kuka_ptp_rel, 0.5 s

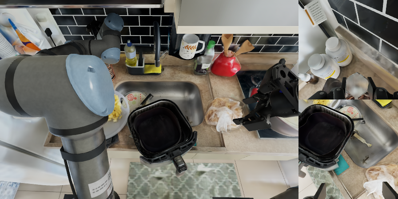R joints -69 -50 -129 -69 105 -31, 316 -257 313, 27 37 -89, 81 -58 0, 87. L joints -87 -126 -83 -40 123 -33, 766 354 157, 28 56 -78, 70 -68 -23, 37. Camera 79 27 756, 53 2 -84, 2 -100 -1

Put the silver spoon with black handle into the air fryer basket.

R: GRIP(87.6)
L: PTP_REL {A1 -0.47, A2 1.57, A3 -1.48, A4 4.41, A5 1.92, A6 0.41}
L: GRIP(0.4)
